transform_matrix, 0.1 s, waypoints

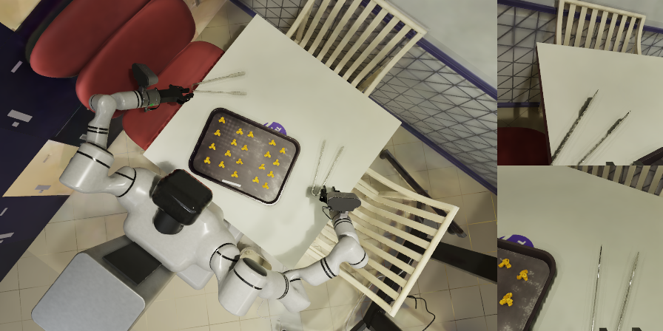R 353 -354 149, 45 29 -84, 52 -85 -2, 28. L 333 294 145, 65 -35 -67, -23 -94 26, 22. Camera 177 -100 1261, 6 4 -100, 60 -80 1
right matrix: 0.723 0.523 0.451 0.353 0.433 -0.852 0.293 -0.354 0.538 -0.016 -0.843 0.149; gripper: 0.028
left matrix: 0.719 -0.234 0.654 0.333 0.014 -0.936 -0.351 0.294 0.694 0.261 -0.671 0.145; gripper: 0.022

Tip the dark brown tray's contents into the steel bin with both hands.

right matrix: 0.744 0.611 0.271 0.322 0.545 -0.789 0.282 -0.370 0.386 -0.062 -0.920 0.139; gripper: 0.026
left matrix: 0.765 -0.214 0.608 0.295 0.056 -0.918 -0.394 0.278 0.642 0.335 -0.690 0.135
